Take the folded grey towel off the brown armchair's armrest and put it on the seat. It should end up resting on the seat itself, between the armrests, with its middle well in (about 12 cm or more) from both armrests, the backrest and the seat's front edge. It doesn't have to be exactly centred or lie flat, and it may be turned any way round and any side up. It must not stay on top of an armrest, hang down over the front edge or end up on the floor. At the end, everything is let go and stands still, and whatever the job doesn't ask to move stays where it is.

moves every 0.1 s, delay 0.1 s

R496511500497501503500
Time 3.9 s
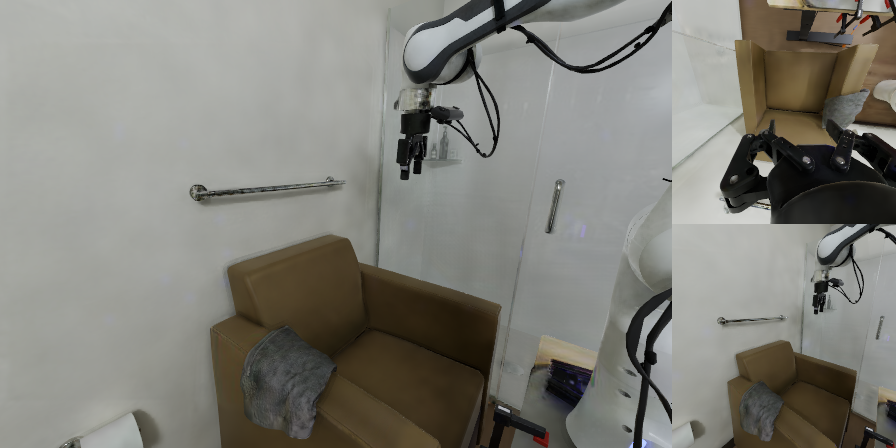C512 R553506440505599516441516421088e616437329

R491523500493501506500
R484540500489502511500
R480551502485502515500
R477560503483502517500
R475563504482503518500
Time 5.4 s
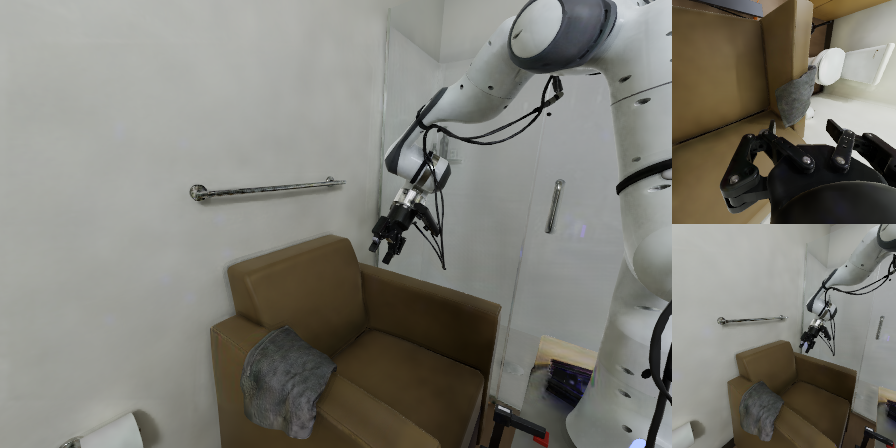C512 R531567438449578463446438444088e590449365

R469561511481502521500
R469562512481502521500
R469562512481502521500
R469561512481502521500
R467560511481503522500
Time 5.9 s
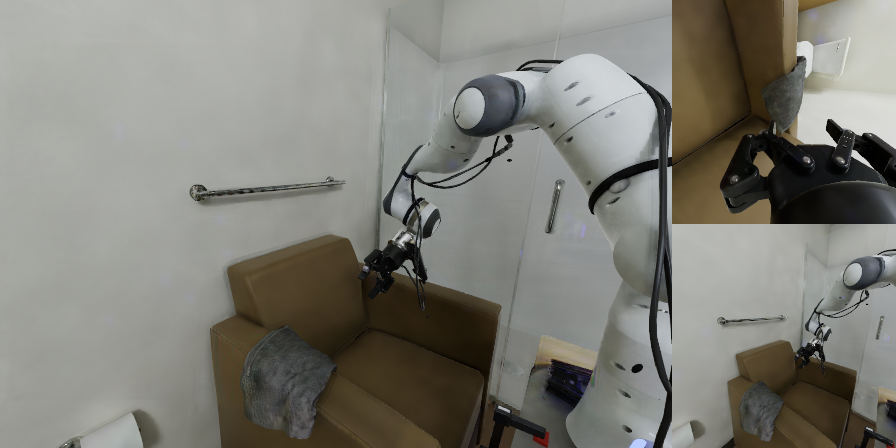C512 R522591437432553450460416464088e582470388

R465560509481503522500
R463557505481503523500
R462555502481503523500
R464548500487502517500
R466541499492502512500
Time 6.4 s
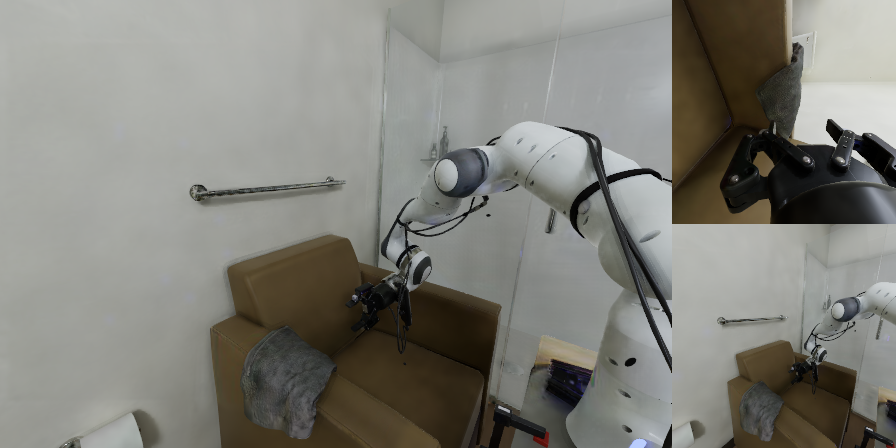C512 R510614435421523444480403487088e582500404

R471528500497501507500
R475516500499500505500
R483505504500500503500
R489500506
R493498507
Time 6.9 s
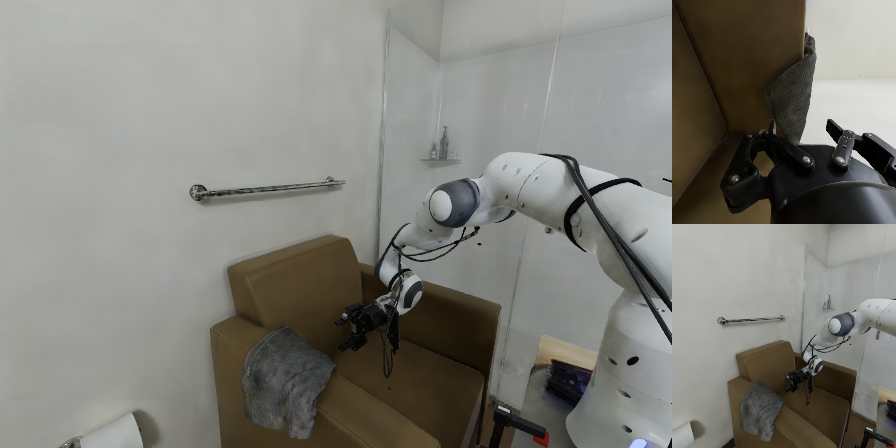C512 R502625432419515443487401492088e582516407

R495498507
R496499506
R496499505
R497499504
R498500502
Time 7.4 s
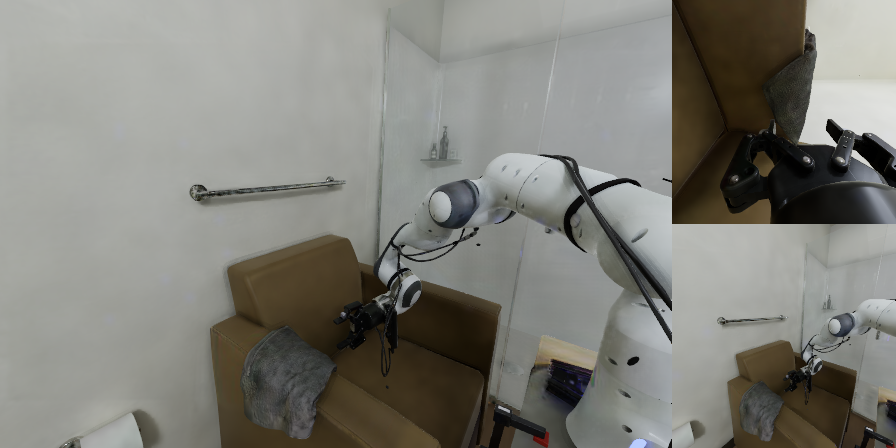C512 R501624433419515443488401492088e582517406

hold
hold
hold
hold
hold
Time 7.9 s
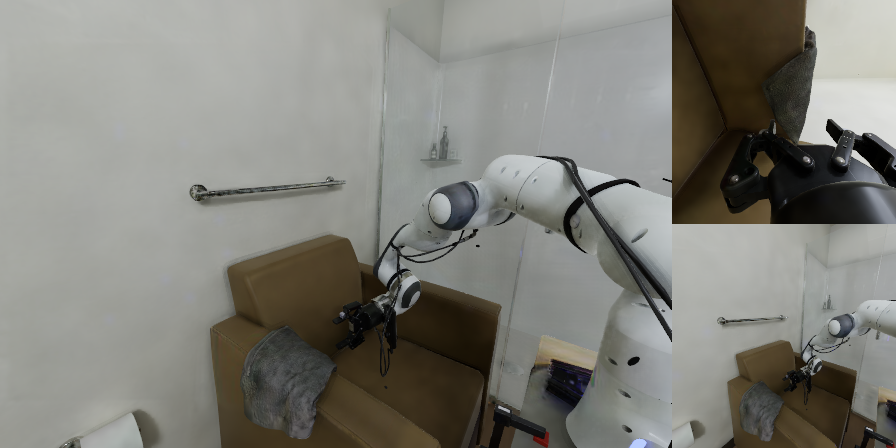C512 R501624434418514444488401492088e582518406

hold
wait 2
R490500506
R480500512
R466501519
R456503523
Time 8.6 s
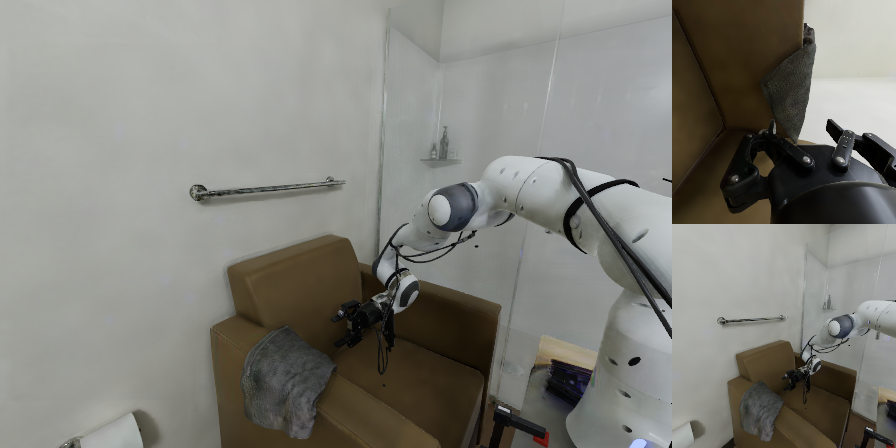C512 R498623436419514444488401493088e581520406

R448507523
R444511522
R444516510
R446519498
R451516489
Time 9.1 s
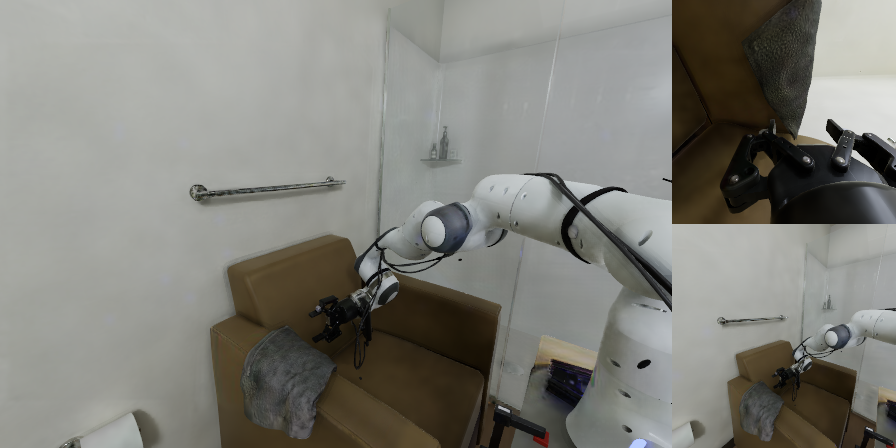C512 R480624440420514442488401493088e576531403

R456511486502503500500
R465505490502503500500
R472500494501503500500
R482499500501503500460
R490499504501503500460
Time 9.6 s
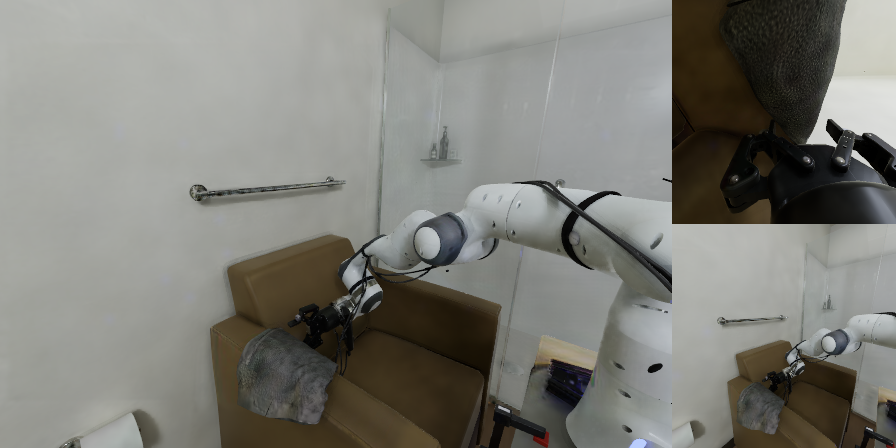C512 R466627432420514441488401493086e570537399

R494500506501503500460
R496500506500503500460
R496499505500503500460
R495499504500502500460
R495500500500501500460
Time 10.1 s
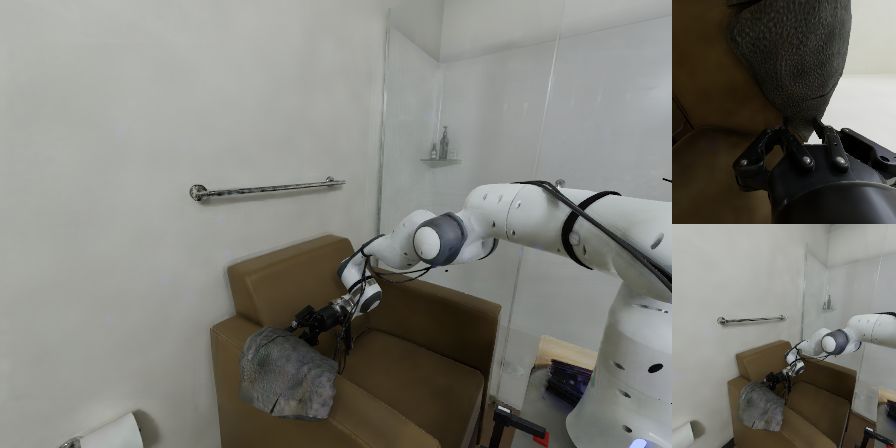C512 R465627433419514442488401492048e570537399

R494500497500501500460
R492500492500500501471
R491500491500499500481
R494502492500499500490
R498503495500499499491
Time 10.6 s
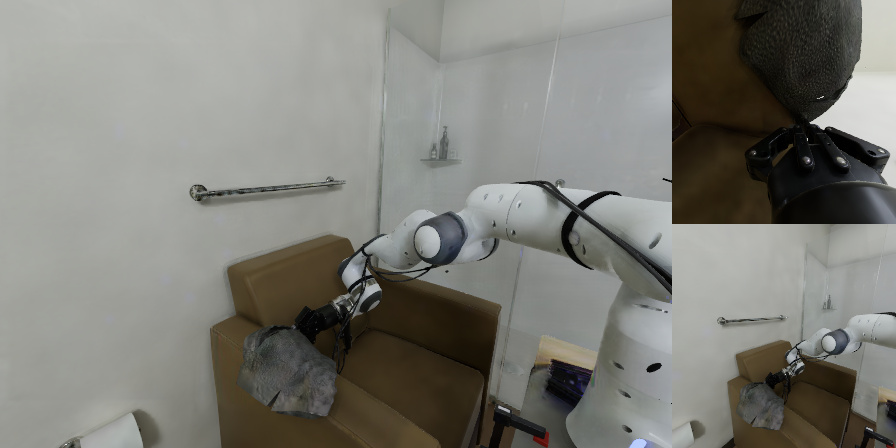C512 R465626435418513444489401493009e571537399

R498503496500499499491
R499502497501499499491
R499502497
R499502497
R499502497
R499502497
R499502497
R499502497
R499502497
R499502497
R499502497
R499502497
R499502497
R499502497
R499502497
R499502497
R499502497
R499502497
R499502497
R499502497501499499540
R499502497501499499540
R499502497501499499540
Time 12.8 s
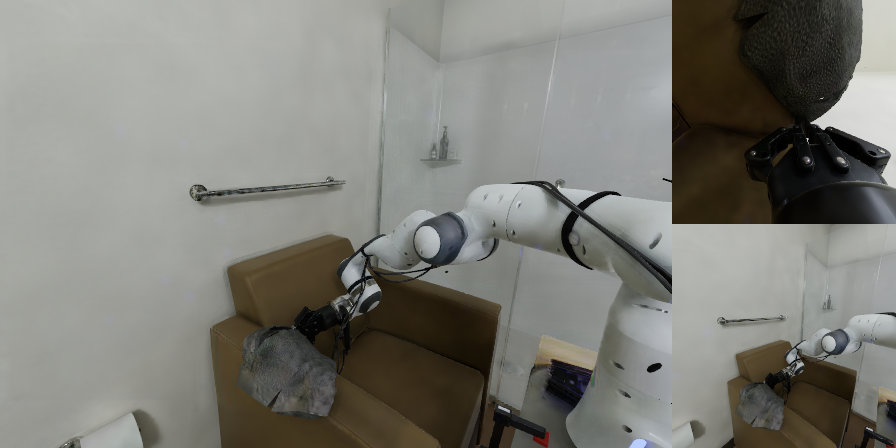C512 R464626434418513444489401493015e570537399

R500502497501499499540
R501502498501499499540
R503501500500499500540
R504500501500500500540
R505499502500500500533
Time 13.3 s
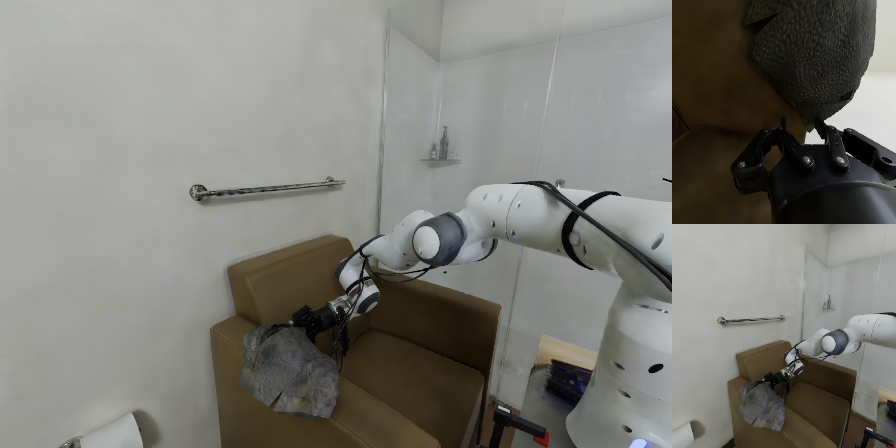C512 R463627433419514444488401492059e570537398

R505499503500500500524
R505499503500500500515
R505499504500500500507
R505498504
R505498504
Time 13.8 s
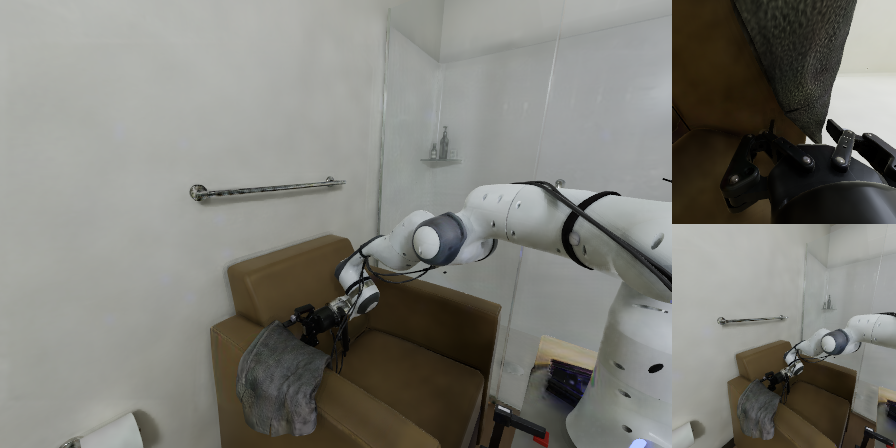C512 R463627433419514443488401492088e570537398

R503498503
R502498501
hold
hold
hold
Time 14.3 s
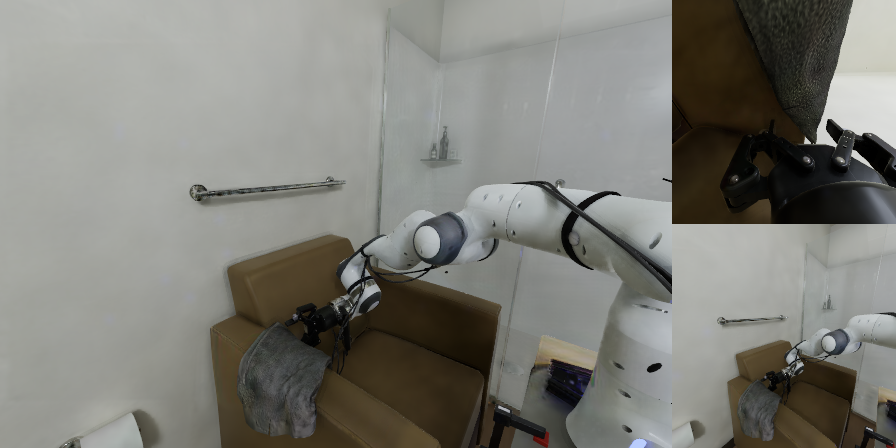C512 R464627434419514444488401492088e571537399

R503499502
R507498504
R512497509
R517496512
R522496515
R525495517
R525495517
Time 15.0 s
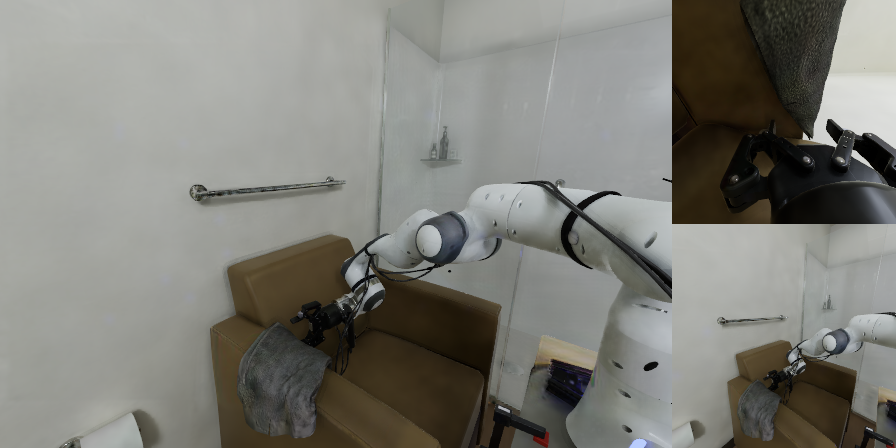C512 R469626437419514444489401493088e573537400

R524495517
R521496514
R518497512
R511498508
R506499504
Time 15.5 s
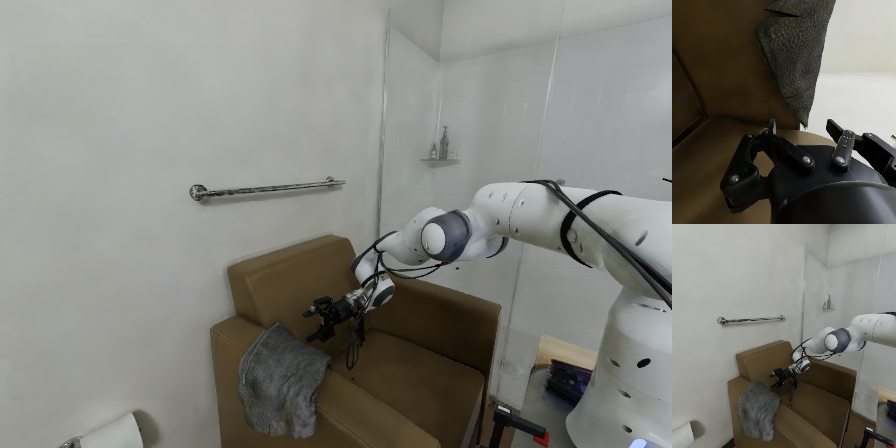C512 R477624442418513444489401493088e577536402

R502499501
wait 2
R492500500503499501500
R485501500506499503500
R476502500509498505500
R470504500511498507500
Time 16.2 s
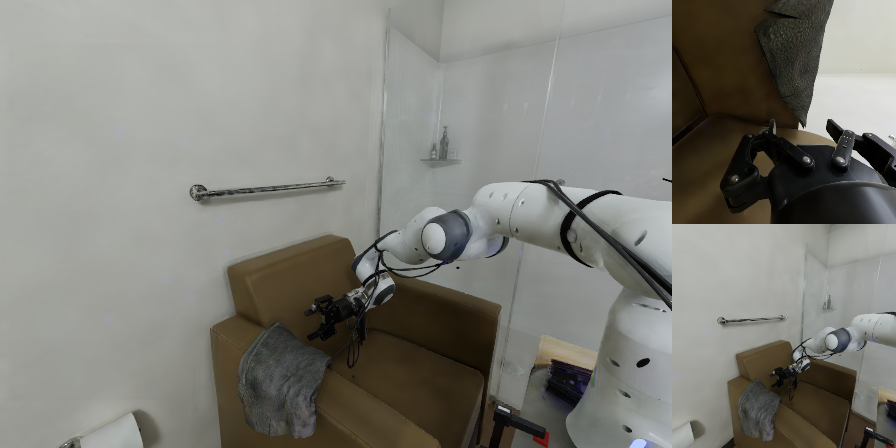C512 R477623443419513443490401491088e577536402

R467507498512499507500
R467510496511500508500
R469511493509501506500
R471509492506502505500
R474505491504503503500
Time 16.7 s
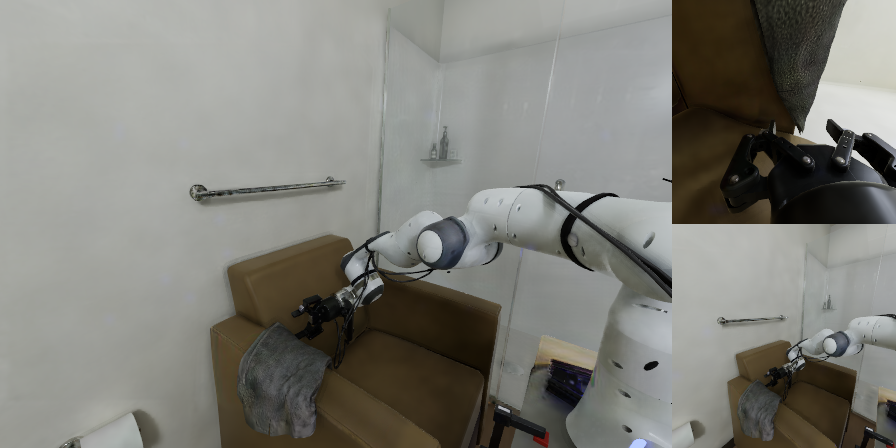C512 R467622439420514441496402481088e573539399

R476501492503503503500
R480499494503503502500
R484497495503504502500
R489498499502504501500
R491498501502504501500
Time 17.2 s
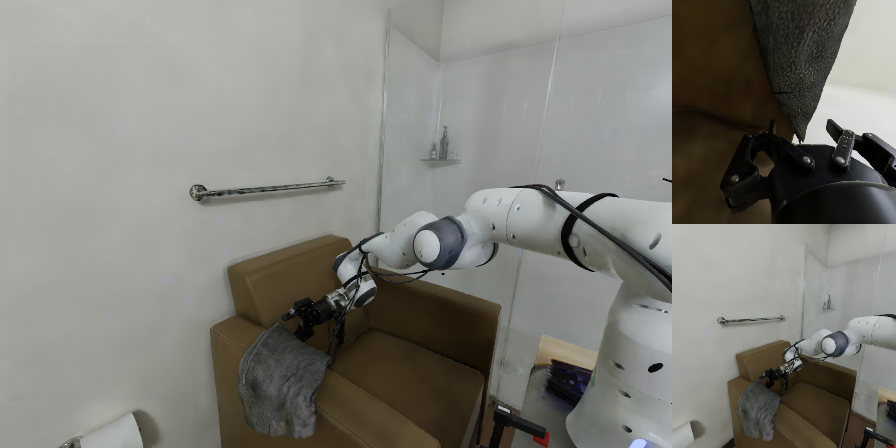C512 R461622435421514441498402480088e570539398

R493499502502504501500
R494501503502504501500
R495502503502504501500
R495502504502504502500
R495501503501503502500
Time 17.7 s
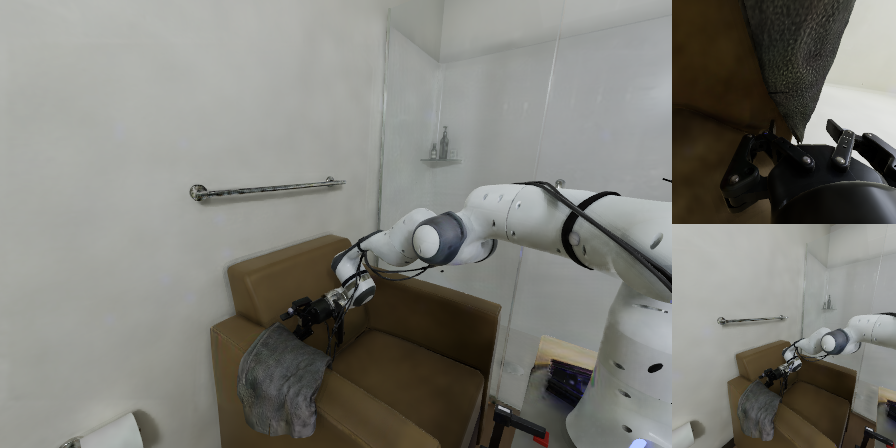C512 R460621434421515441498402479088e569537398

R496500502
R498500502
R499500501
hold
hold
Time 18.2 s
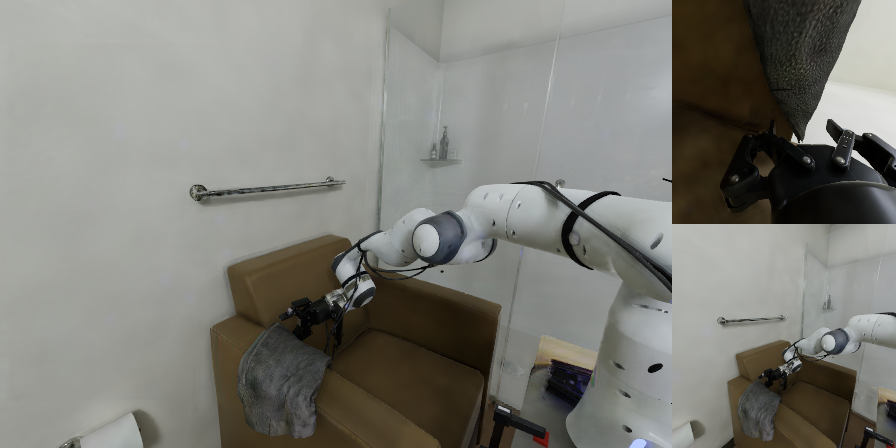C512 R459621435419514443499402478088e569537398

hold
R500500500500500500460
R500500500500500500460
R500500500500500500460
R500500500500500500460
R500500500500500500460
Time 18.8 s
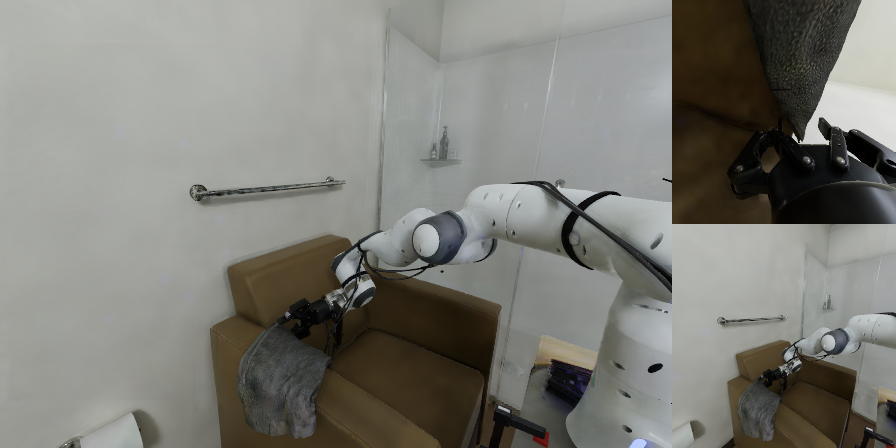C512 R459621435419514443499402478061e569537398

R500500500500500500460
R500500500500500500460
R500500500500500500462
R500501500500500500470
R501501500500500499471
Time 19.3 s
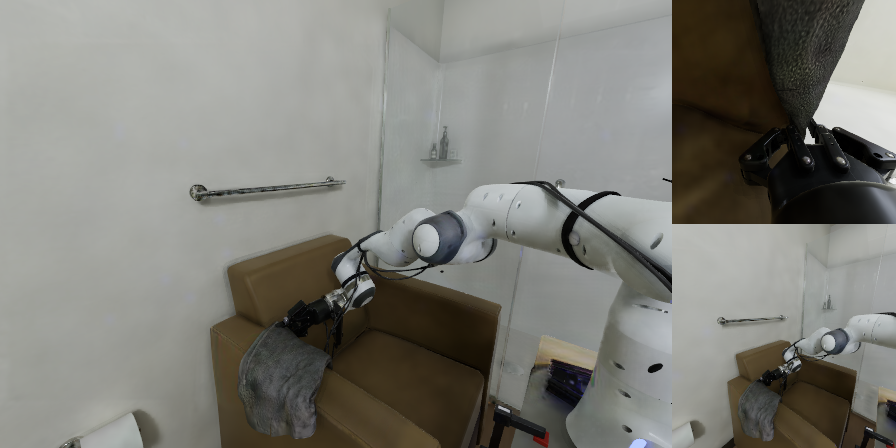C512 R459621435418514444499402478029e569537398

R501501500500500499471
hold
hold
hold
hold
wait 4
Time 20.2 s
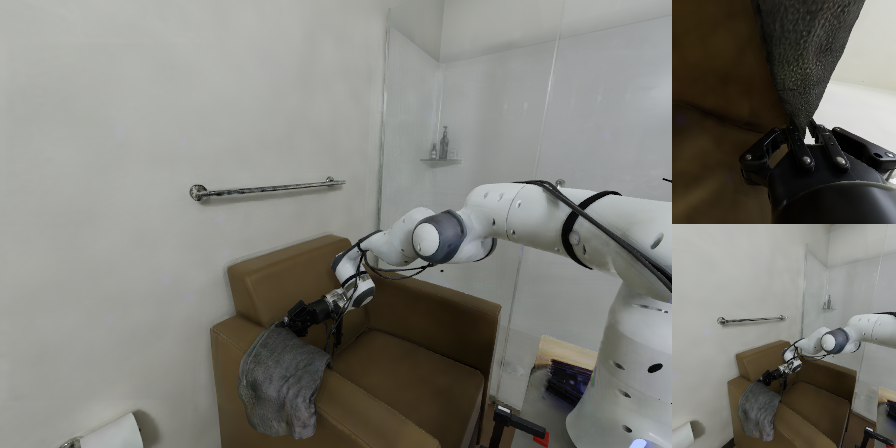C512 R459621435418514444498402478029e569536398

hold
R503491499
R505480498
R508462496
R511446495
R514432494
